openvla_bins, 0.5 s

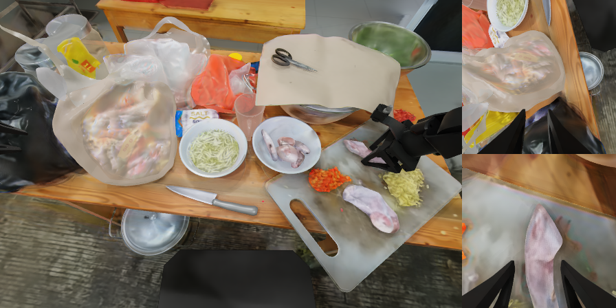R 347 2 509, -29 25 92, 65 -66 38, 51. L -326 -21 307, 41 14 90, -37 93 3, 24. Base. Camera 467, 0 -50 -87

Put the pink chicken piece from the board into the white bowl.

128 126 130 129 128 129 89 128 128 128 128 128 128 66 128 128 128
